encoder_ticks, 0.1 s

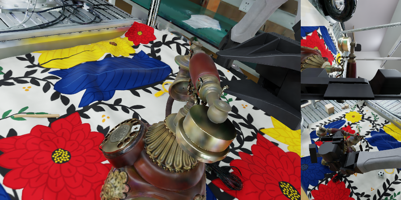R joints 38 119 88 11 63 -66, 493 166 247, 88 -44 -15, 8 -17 98, 45. Camera 765 254 369, -65 -46 -60, -69 69 22
2476,3401,3053,2174,2764,1294,45

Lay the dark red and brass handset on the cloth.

2460,3419,3078,2205,2726,1274,46
